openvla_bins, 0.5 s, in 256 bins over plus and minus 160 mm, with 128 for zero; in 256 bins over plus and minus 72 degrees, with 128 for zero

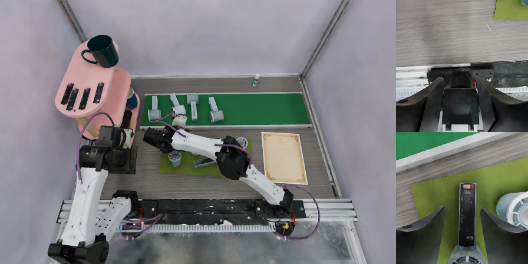R -88 40 1016, 22 -26 94, 96 25 -15, 49. L -268 142 822, 4 17 98, 100 3 -4, 46. Camera 966, -2 -49 -87

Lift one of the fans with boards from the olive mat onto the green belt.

130 139 148 129 129 127 144 128 128 128 128 128 128 133
